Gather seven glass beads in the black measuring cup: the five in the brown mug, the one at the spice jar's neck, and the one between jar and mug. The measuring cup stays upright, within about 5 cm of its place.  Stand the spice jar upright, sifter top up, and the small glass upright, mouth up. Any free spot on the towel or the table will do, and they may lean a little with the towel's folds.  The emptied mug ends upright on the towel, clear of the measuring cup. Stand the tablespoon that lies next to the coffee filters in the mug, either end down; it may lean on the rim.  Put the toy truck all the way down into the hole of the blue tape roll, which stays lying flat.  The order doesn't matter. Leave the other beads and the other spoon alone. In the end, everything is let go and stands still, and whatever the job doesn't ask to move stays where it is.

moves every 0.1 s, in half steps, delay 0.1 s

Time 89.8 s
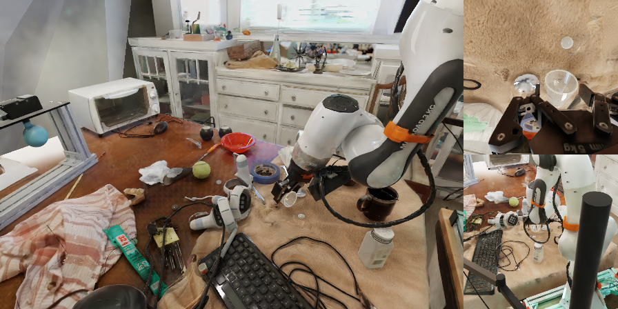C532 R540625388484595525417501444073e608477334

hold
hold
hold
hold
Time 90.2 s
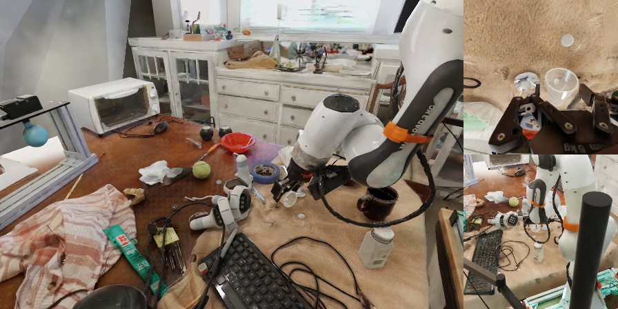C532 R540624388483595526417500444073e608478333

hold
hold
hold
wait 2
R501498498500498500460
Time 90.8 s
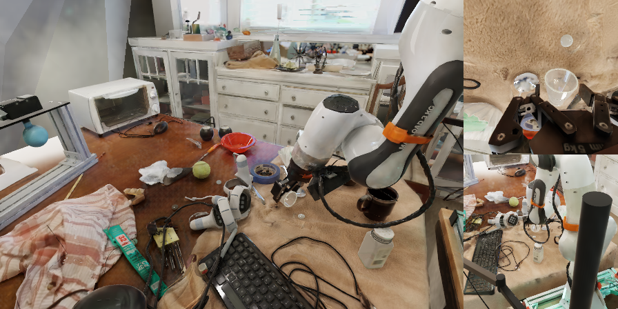C532 R540625388483595526417500445073e608478333

R501498498500498500460
R501500498500498500460
R503500499500498500460
R503500499500498500460
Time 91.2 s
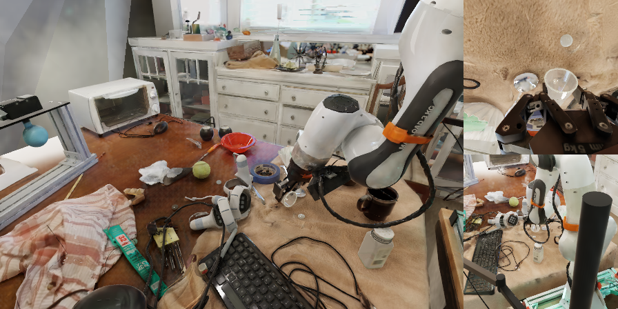C532 R540624388483595526417500445049e608478333

R503500499500498500460
R503500499500500500460
R503500499500500500460
hold
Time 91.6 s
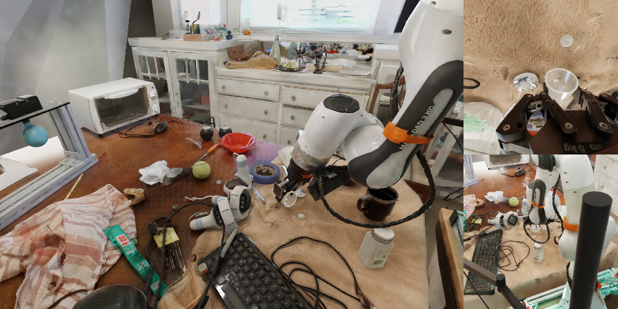C532 R540624388483595526417500444048e608477333

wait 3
R504488501498500499490
R509474501497500498490
R530458506488500492490
R553444511480500487490
R574432519473500482490
R589424521470500480490
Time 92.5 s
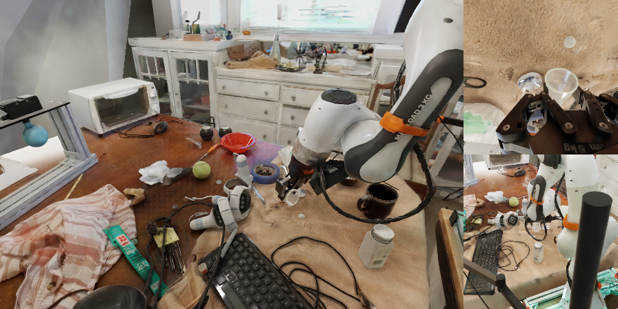C532 R543623389487597520417500444048e613475336

R585428516472498481490
R585434509470498480490
R584442508470498480490
R574448509472498481490
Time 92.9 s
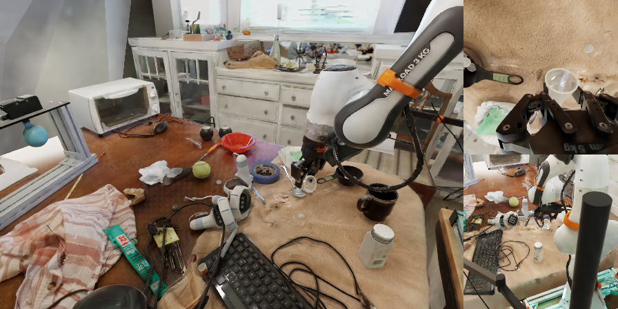C532 R557615393497600505417500445048e625470338

R574452516469498482490
R577454518469500482490
R571458519471500483490
R574460523470500480490
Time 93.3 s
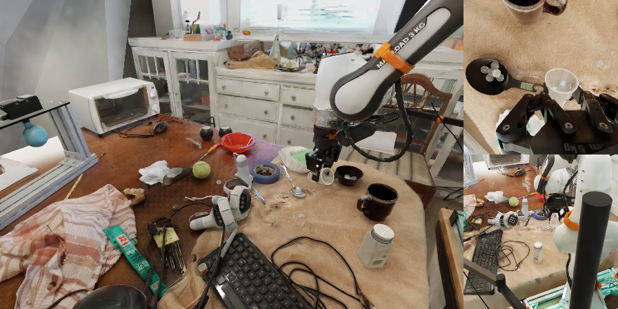C532 R570611395507599489417500444048e630469338

R577460525468500479490
R570464525472502481490
R574472530469502482490
R577478533468502479490
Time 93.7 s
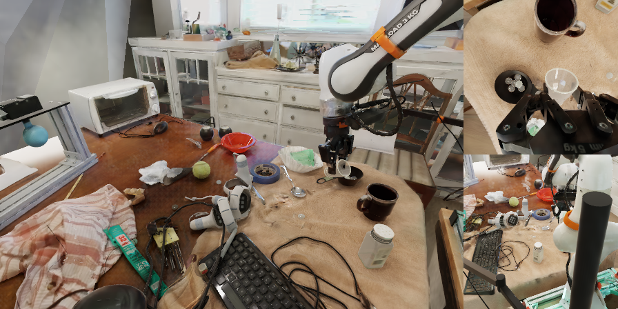C532 R582606397517595475417500444048e631469340

R571484531470502480490
R574488538468502479490
R580490539468500476490
R574492540471500475490
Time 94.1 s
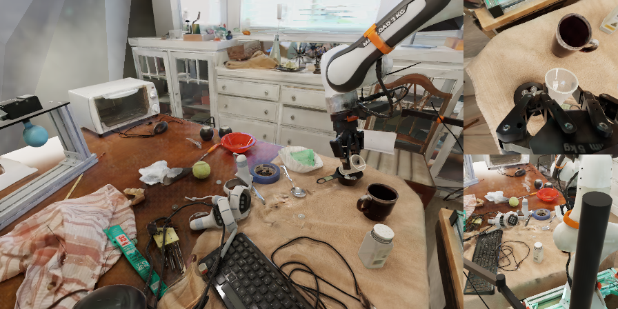C532 R594604399524588460417498445048e631472345

R579496544470498473490
R586500548469498472490
R578500545472498474490
R580508549470498473490
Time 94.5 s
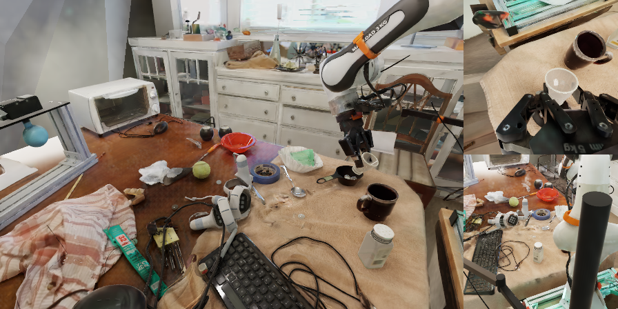C532 R606605402532578446416497445048e628477354

R585512550469498472490
R574512547473498472490
R576522551471498471490
R572524551471496471490
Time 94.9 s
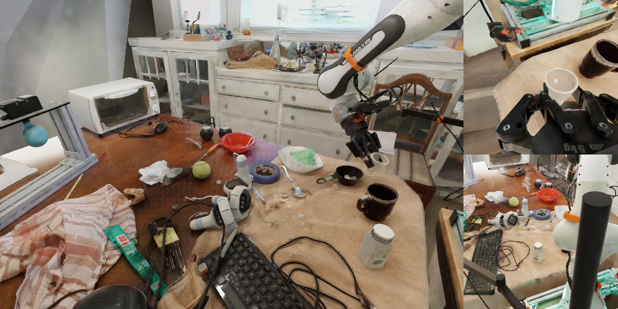C532 R617607406539566435416496446048e625486364

R561520546476496474490
R554522546480496477490
R547518541483498479490
R542514538485498480490
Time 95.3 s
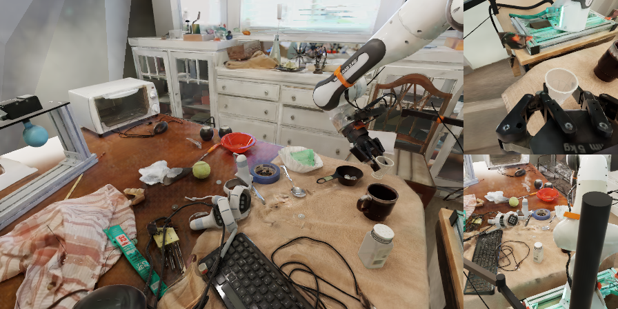C532 R625613409545553428416497445048e623497373

R534506535490498483490
R528504531493498486490
R524502528495498487490
R522500525495498487490
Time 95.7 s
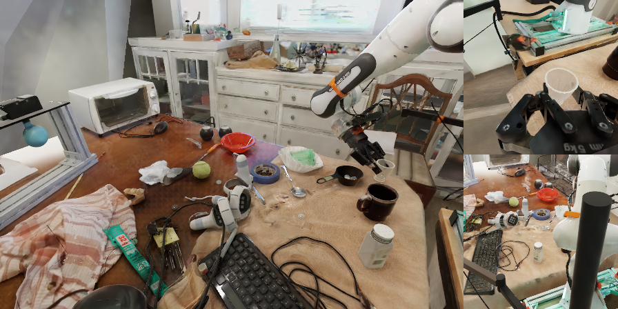C532 R628617411547547425416497446048e621504378

R520498523495496489490
R519500522497496491490
R517506521499498490490
R517510521501498491490
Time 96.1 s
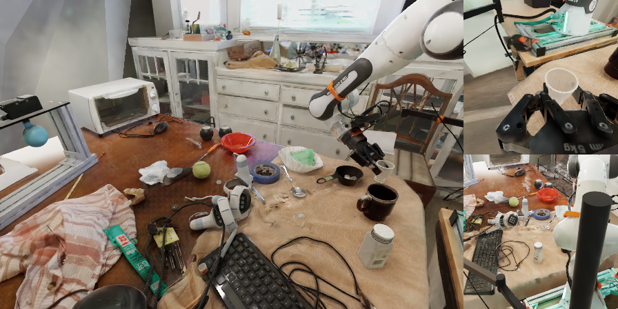C532 R629618412547544424416496446048e621507379

R517510521501498491490
R517510521503498492490
R517510521503498492490
R517510521503498492490
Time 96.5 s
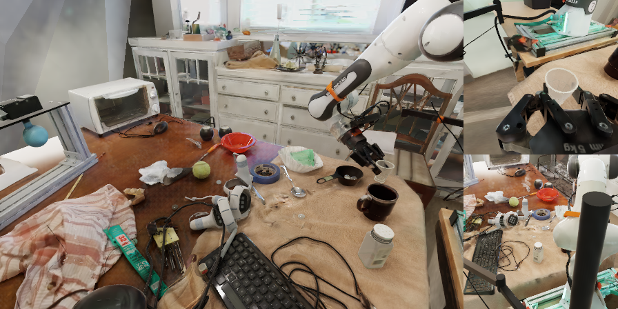C532 R629618412548544424416496446048e621508380

R517510521503498492490
R517510521503498492490
R517510518503498492490
R512510515503498495490
R508510513503498495490
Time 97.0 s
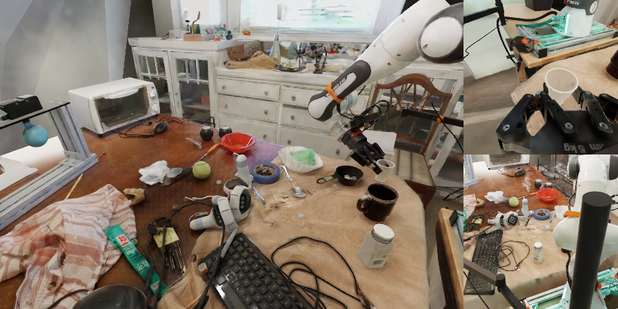C532 R630617413549543424416497445048e621509380

R508510513503498495490
R507510512
R507510512
R505510511
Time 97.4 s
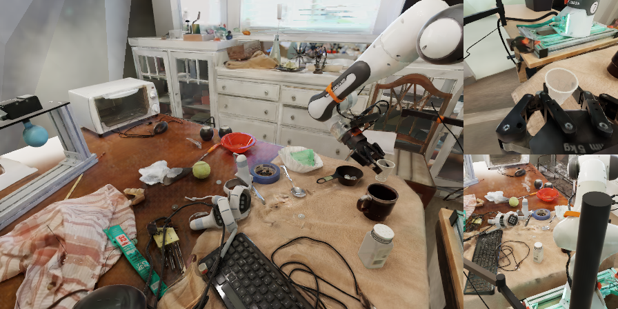C532 R630618413549542424417497445048e621509380

R506510509
R506510509
R506510509
R506510509
R506510509
R506510509
R505510511
R505510511505500496525
R505510511505500496525
R504508512505500496525
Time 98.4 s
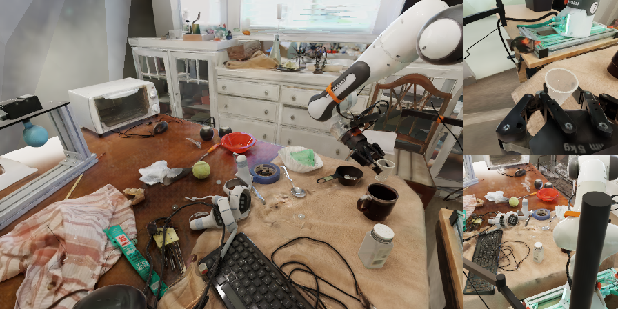C532 R630618413549542424417498445052e621510381

R502502511502500497517
R489484519504502498508
R477472528506504499500
R463456533511512498500
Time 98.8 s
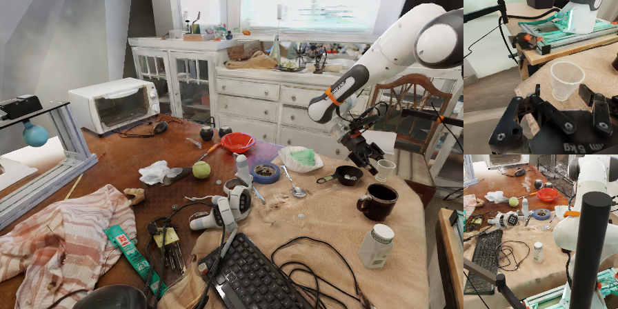C532 R631620415550543425417499444073e621512381

R454444532514520497500
R437440518520530499500
R423440504526540501500
R411444479529544503500
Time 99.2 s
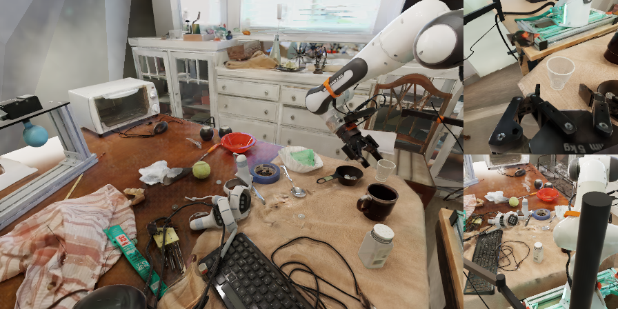C532 R626616421545549426413505450073e621511381

R403450461532544502500
R422458455525534502500
R423466439523532501500
R421474428525534502500
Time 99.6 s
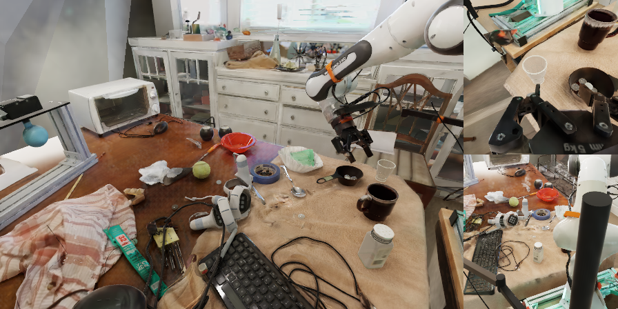C532 R614613421532560427406510468073e622504378

R427478426522532503500
R424478420522534503500
R422478416525534502500
R424478415525534502500
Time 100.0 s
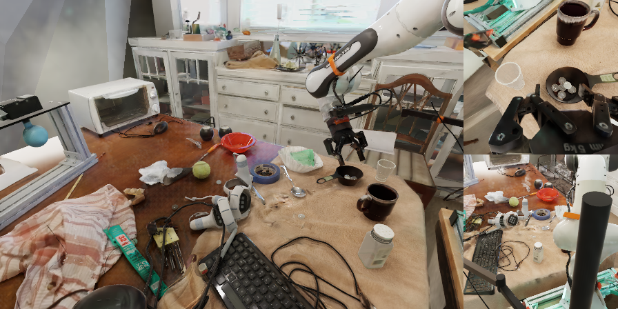C532 R603614416522569431402513482073e621495371

R425478411525534502500
R424478408524534504500
R426480409524534504500
R426482406524534504500
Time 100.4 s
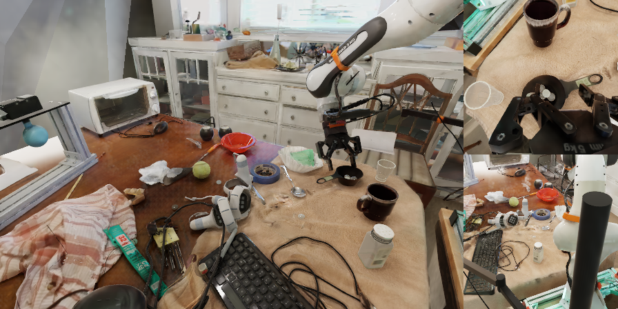C532 R591615408512577438401514498073e621487363

R424484405524536504500
R425484404524536504500
R427484405522534503500
R429484404522534503500
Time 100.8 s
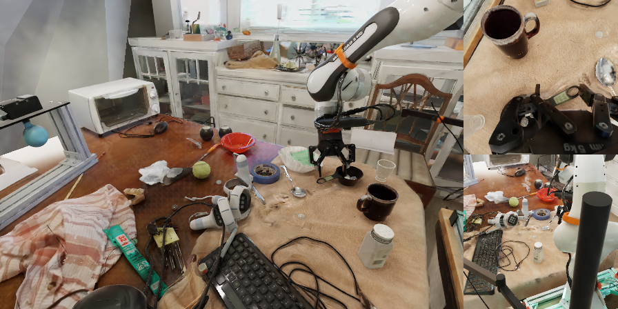C532 R579617399504585447402513514073e621480354

R428486406524534504500
R430488407523534506500
R433488406523534506500
R439486411521532505500
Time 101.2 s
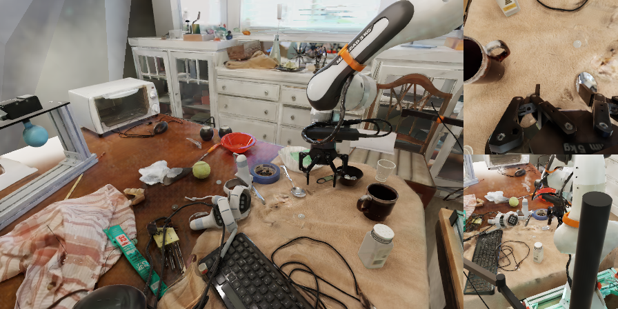C532 R566618390496591459405509529073e621476346

R463484429512524503500
R470482437511522502500
R475484447509522504500
R476486450509522504500
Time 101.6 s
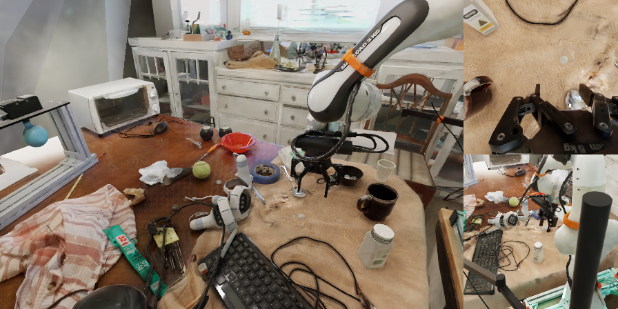C532 R558619382492594468408506539073e621473341

R479486449509518504500
R485484454505514503500
R489482459505514503500
R491482463503514502500
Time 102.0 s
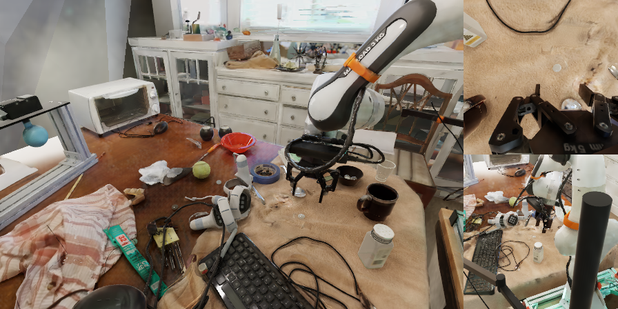C532 R554620379490596473411503545073e620473339

R493482464503512502500
R494482462503512502500
R494484462503510502500
R496484463502510504500
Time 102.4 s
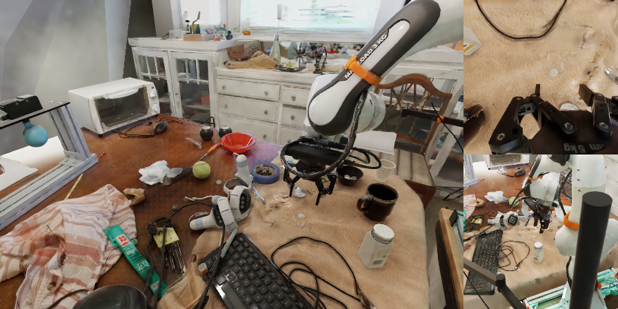C532 R551620377489596476413502548073e619473337

R501482467501508503500
R506482470501508503500
R508482474501506503500
R510482475499506502500
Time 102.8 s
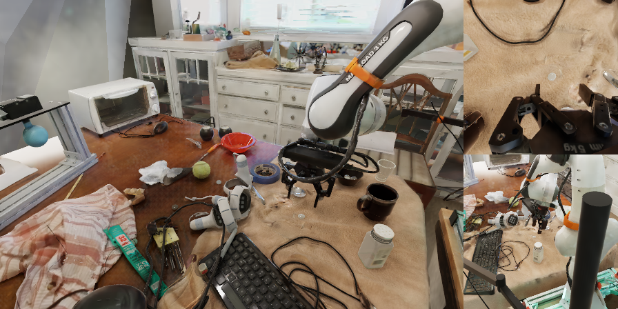C532 R549620376488597478413501550073e619472337

R510480475498506503500
R510480475498506503500
R508482477
R507486483
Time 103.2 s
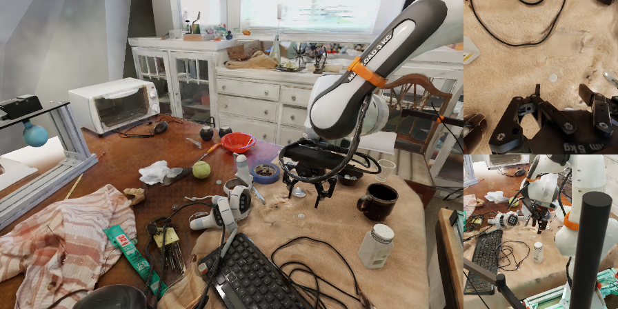C532 R550619374487597478414501551073e620472336

R504492491
hold
hold
R498506503
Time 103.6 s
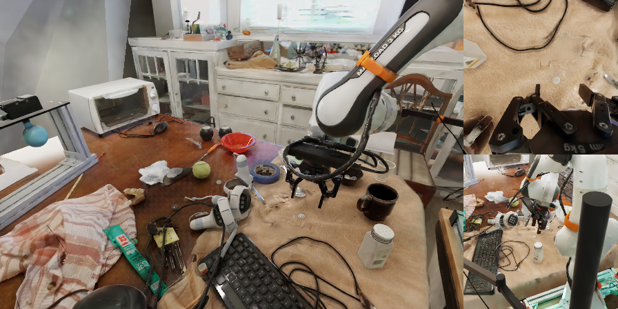C532 R551617372486596478415500552073e622470334

R497506505
R497506505
R498506503
R498506503
R498506503
R498506503
R497504505
R495502504
R495500504
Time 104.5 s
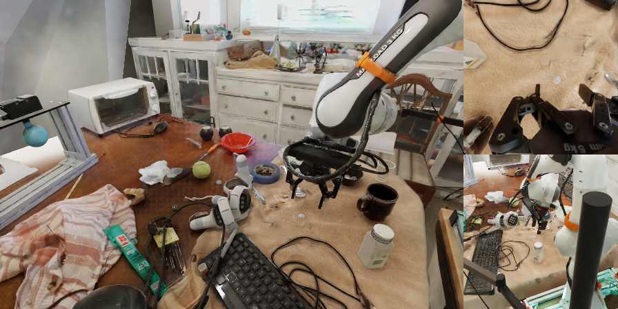C532 R551618372486597478415500553073e622470334

R498500503
hold
hold
hold
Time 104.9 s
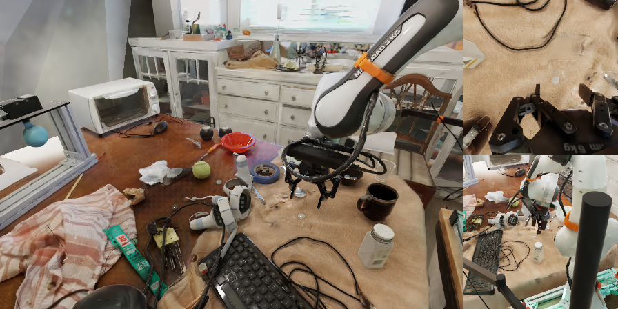C532 R551618373486597478415500553073e621471334

hold
R498516496500498500465
R496532492500498500465
R496532492500498500469
R493538493500498500479
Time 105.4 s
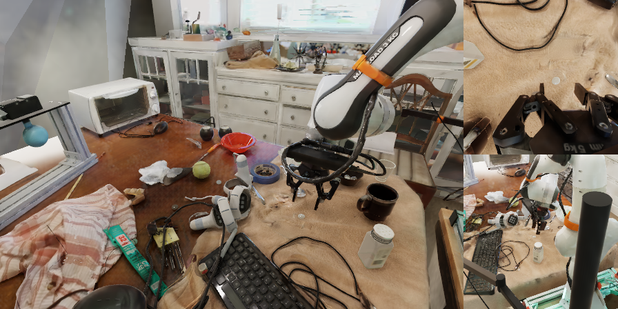C532 R551620372487596477415500553055e620471335

R492536494500498500488
R492534494
R492526497
R492522497
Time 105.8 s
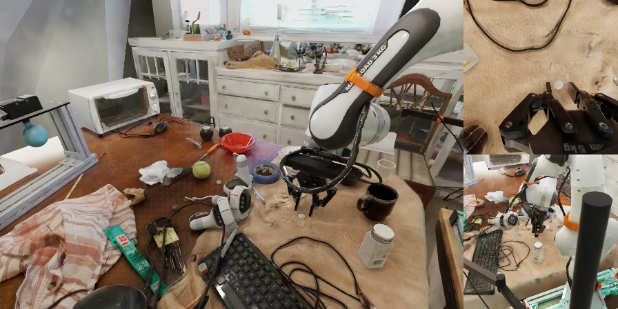C532 R550625371487597477415501553038e617473337

R492520497
R493518496
R495518497
R496520495
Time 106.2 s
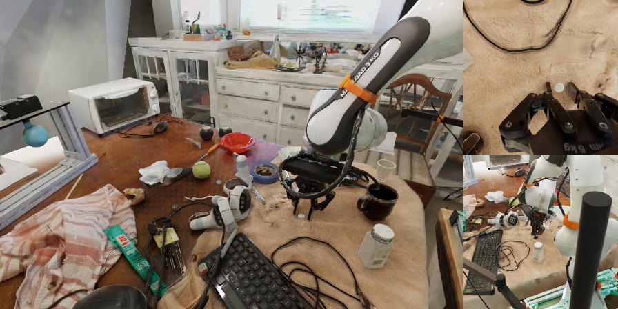C532 R549627371487597477415501553038e615475338

R497522493
R500522493
R500522493
R501520491
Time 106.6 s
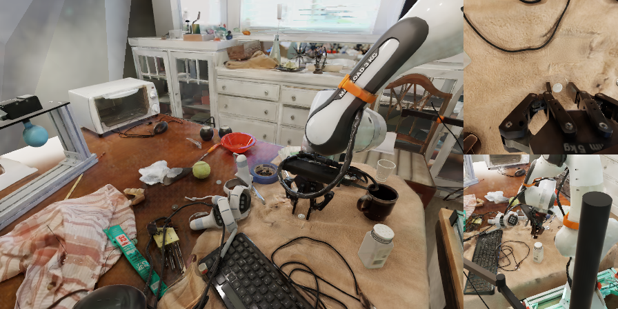C532 R549627371486596478415500553038e615475338

R501520491
R501520491
R503520492
R503520492
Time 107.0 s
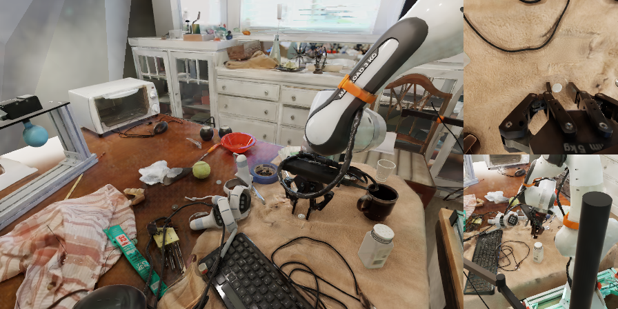C532 R549628371486596478415500553038e615475338

R503520492
R504520491
R504520491
R504520491
R504520491
R504520491
R504520491501498498463
R504520491501498498463
R504520491499498497466
R505518489499498497476
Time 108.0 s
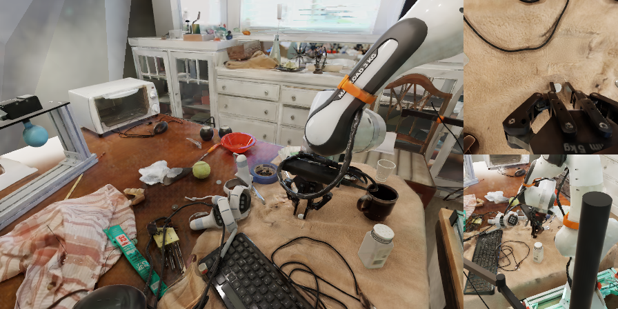C532 R548628371486597478415499553021e614475338

R506514492498498499484
R506514492498498499484
R506514492498498499484
R506512492
